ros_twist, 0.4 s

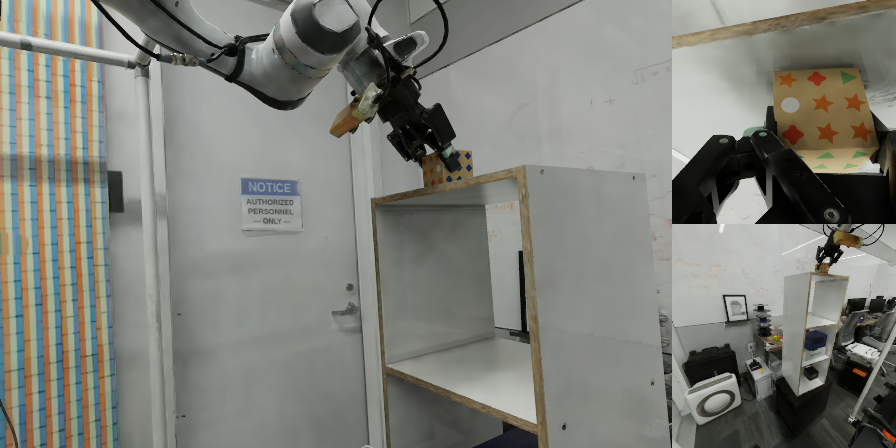R 669 -41 330, 54 -16 -83, 29 96 1, 58. Camera 158 -469 226, 57 82 4, 82 -56 -6

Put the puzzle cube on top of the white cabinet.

twist: {linear: {x: 0.001, y: 0.000, z: -0.004}, angular: {x: 0.01, y: 0.00, z: 0.00}}
gripper: {position: 0.088}
